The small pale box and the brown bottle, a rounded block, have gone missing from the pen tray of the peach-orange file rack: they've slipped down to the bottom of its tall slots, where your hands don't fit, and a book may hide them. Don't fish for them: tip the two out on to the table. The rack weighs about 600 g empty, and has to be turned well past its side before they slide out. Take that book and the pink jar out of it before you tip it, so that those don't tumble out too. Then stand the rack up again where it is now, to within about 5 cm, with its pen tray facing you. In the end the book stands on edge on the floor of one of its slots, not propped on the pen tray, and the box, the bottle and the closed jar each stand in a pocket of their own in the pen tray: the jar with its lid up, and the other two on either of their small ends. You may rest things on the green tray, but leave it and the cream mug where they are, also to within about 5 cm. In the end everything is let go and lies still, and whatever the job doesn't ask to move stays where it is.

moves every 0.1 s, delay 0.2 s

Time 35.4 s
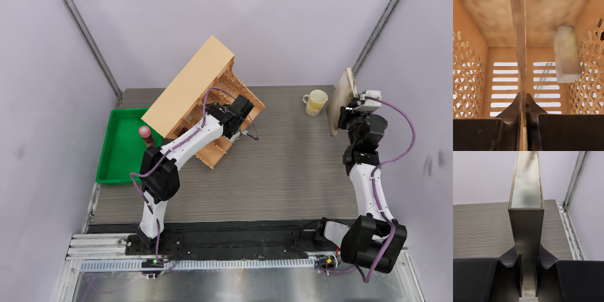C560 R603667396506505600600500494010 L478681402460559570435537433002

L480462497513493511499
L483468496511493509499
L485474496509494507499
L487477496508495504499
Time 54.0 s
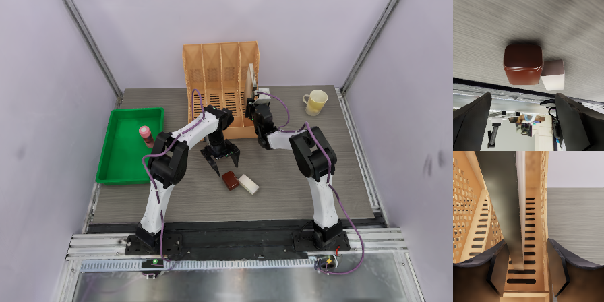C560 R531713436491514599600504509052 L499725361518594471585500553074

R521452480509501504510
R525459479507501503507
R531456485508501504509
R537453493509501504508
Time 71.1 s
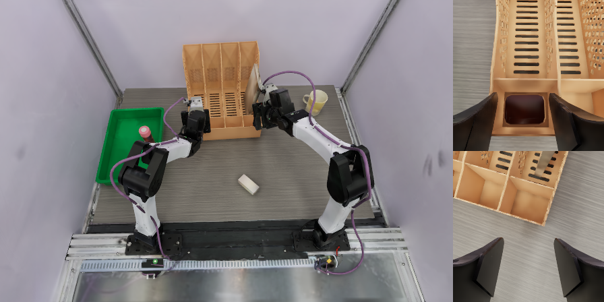C560 R531706406467569564592508538063 L467718416494541591600499507059

R483527468479492486500 L500489489497501501500
R485528462478491485500 L500480485497501501500
R489524468481492486500 L500479485497501501500
R489524462480491485500 L492467485499500501509
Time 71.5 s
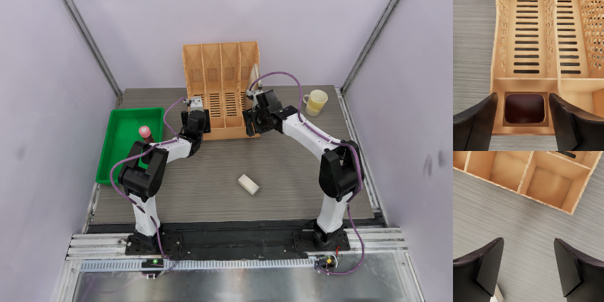C560 R524711400469581550589507544063 L467718415494543590600500507059

R491525457478490483500 L483458486499499500509
R495520464481492485500 L483462489500498500507
R495519462481491485500 L475461490500498500507
R499518459481491484500 L465465493499498500506
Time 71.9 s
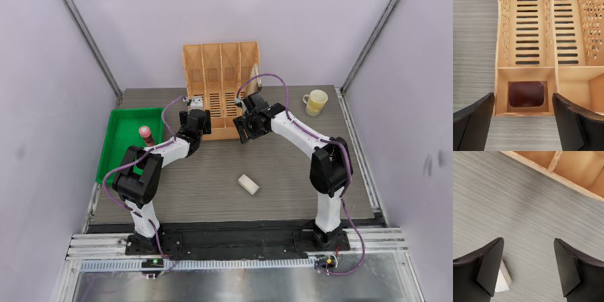C560 R517715391472589535586506551063 L467712410494546589600501506068

R500515461482492484500 L460468494497497500505
R499514459482491483500 L455468494497498500500
R501513458482491483500 L456468494498499501500
R504512458481491482500 L455470493498500501500
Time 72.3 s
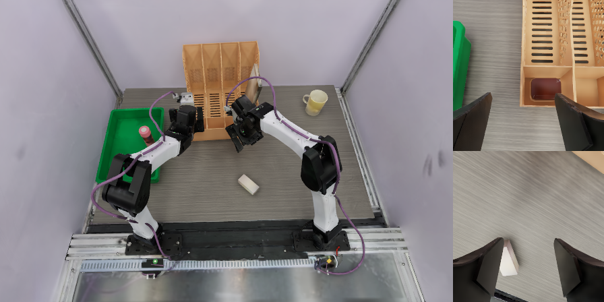C560 R514717382479595523582505557063 L456706408490549586599501511074

R508510465484493484500 L464474494
R509509465484493484500 L464476492498501501500
R510507463484492483500 L464477489498501501500
R509506460483491482500 L457478487498501501500
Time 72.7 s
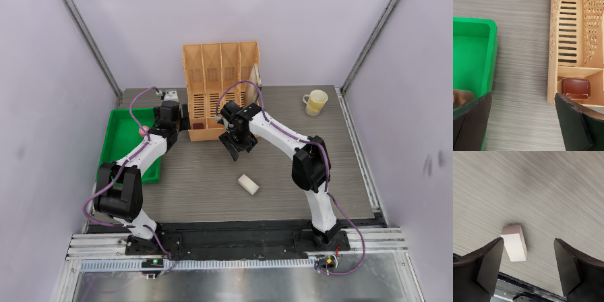C560 R511719374486598511578504562063 L444703406488553584599501513074

R509506466486492484500 L465477489
R512509466485493483500 L466482486500501500500
R514511469485494483500 L468488483499502500500
R514511472485494483500 L465493480498501500500
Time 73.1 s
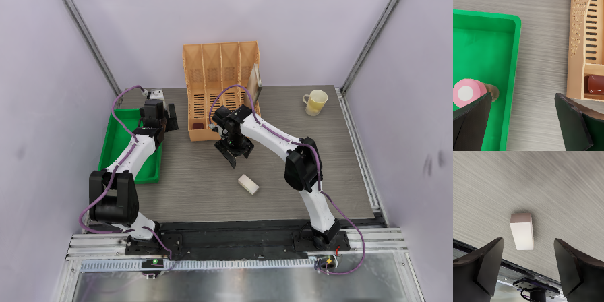C560 R509720367494600502574503567063 L433700403486556582599501516074

R513511474486495484500 L467496481
R514511476487495485500 L474499481498502500500
R514509480488496486500 L481501483498503500500
R514509482489496487500 L482500484498503500500
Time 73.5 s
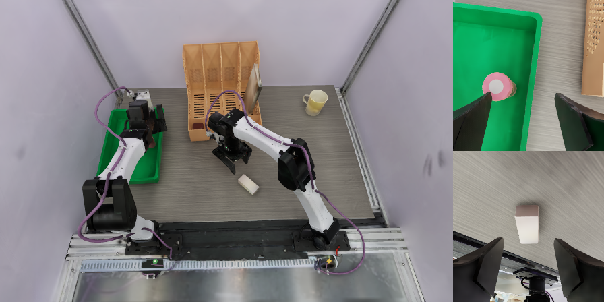C560 R509723362502600494572503570063 L423699399486557581598499518074

R513509484490497488500 L484499486
R513508484490497488500 L487497488
R512505485491497489500 L490497489500502501500
R512505486492497490500 L490496489
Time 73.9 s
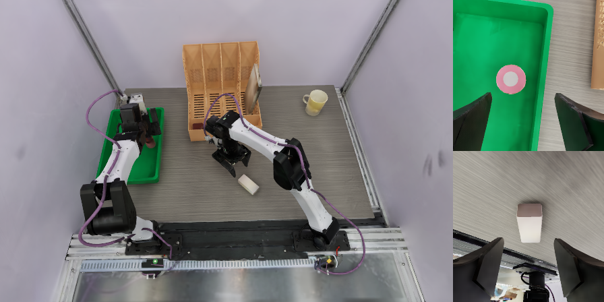C560 R510726361507599490571502570063 L418701396487560579598498518074

R513506487492497490500 L490496490
R513507487491498490500 L489496489
R513508487491498489500 L489496489500501501500
R513507487492498490500 L493495491
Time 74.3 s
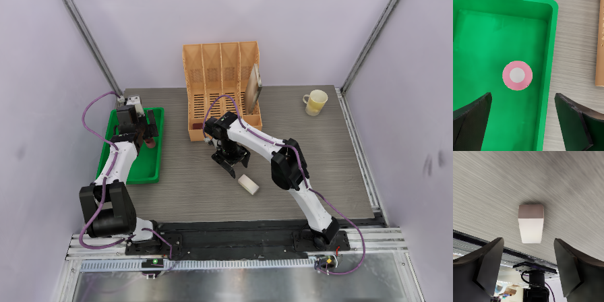C560 R510727360508599489571502571063 L416701394487560579598498518074

R513504488492498491500 L495494493
R513501488493498492500 L497494495
R513500488493498492500 L497493495
R513500488493498492500 L497493496
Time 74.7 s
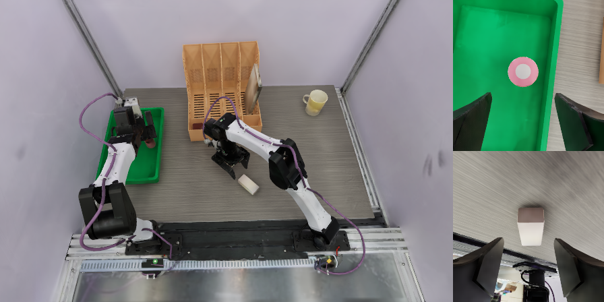C560 R510729360510599487571502571063 L415702393487561578598498518074

R513500488493498492500 L496493495
R512500488494498492500 L497494496
R510500490495498493500 L498496497
R508498492496499495500
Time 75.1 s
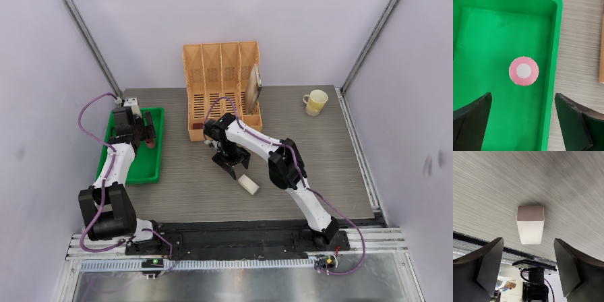C560 R511729359513598485570502571063 L414700392487560579598499518074

R505497496498499497500 L500503499
R503497499 L500504499
R502499500 L500503500
L500502500
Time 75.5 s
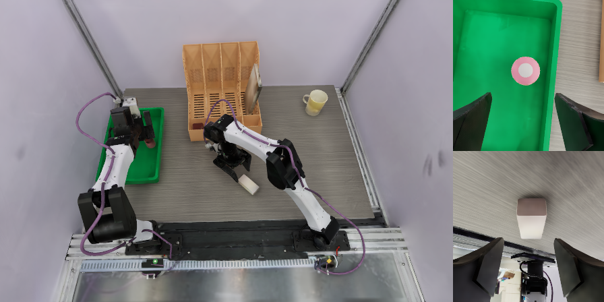C560 R513729357517597481569502572063 L414700392487560579599499517074

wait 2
R500504501
R500507502
R500516502
R500524503
R499531504
